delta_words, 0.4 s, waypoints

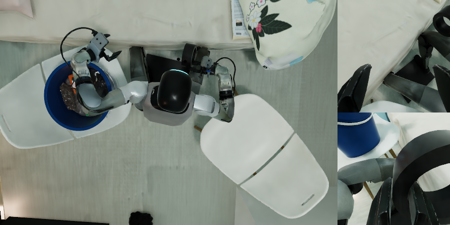R 79 1327 -14, -96 21 19, 25 31 92, 18. L -239 1173 74, 70 59 41, 59 -15 -79, 77. Camera 1908, -1 98 -18, 100 1 0

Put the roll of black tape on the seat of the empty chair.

R right 76 down 78 near 81 tipaway 1 cw 10 tipright 29 close 18 L left 98 up 40 near 86 tipnear 6 ccw 27 tipleft 13 open 1
